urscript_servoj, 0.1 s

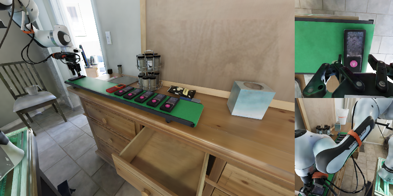R joints 27 26 23 -101 -12 125 39, 449 477 77, 0 1 -100, -28 96 1, 67. Camera 250 -611 335, 59 66 -47, 73 -68 -4
servoj([0.4650, 0.4496, 0.3945, -1.7659, -0.2142, 2.1795, 0.6800])
rq_move(60)

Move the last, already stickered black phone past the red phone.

servoj([0.4645, 0.4467, 0.3952, -1.7641, -0.2124, 2.1655, 0.6776])
rq_move(61)
